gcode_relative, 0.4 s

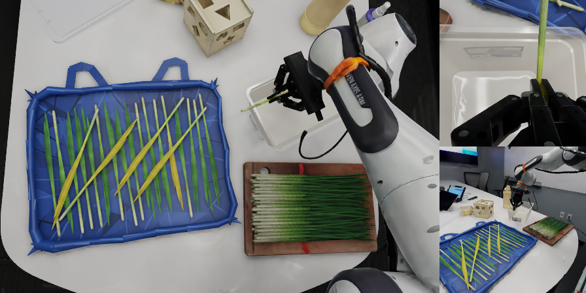R 701 -67 115, -9 43 -90, 90 42 11, 8. Camera 435 198 853, 17 -15 -97, -1 -99 15

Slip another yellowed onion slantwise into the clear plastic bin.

G91 G1 X-7.5 Y13.8 Z21.3 A-2.4 B-1.0 C-0.1 S26.2
